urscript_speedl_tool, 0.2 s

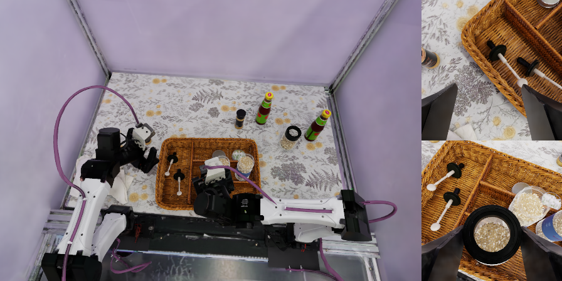R 11 790 298, -29 40 87, 93 -7 35, 62. L -204 819 402, 56 58 59, 73 -1 -68, 75. Camera 990, 2 87 49, 100 -2 0

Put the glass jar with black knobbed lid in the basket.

speedl(in_tool([-0.027, -0.001, 0.004, 0.03, 0.01, 0.00]), a=5) # right
rq_move(192) # right
speedl(in_tool([0.000, 0.000, 0.000, 0.00, 0.00, 0.00]), a=5) # left
rq_move(28) # left
